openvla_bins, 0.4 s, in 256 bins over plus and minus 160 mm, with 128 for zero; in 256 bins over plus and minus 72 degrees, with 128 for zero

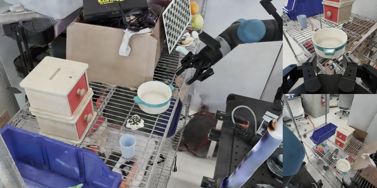R 159 -65 1060, -77 64 0, -48 -58 65, 55. Camera 741, 0 -74 -67

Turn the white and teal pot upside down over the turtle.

116 138 127 128 128 128 166
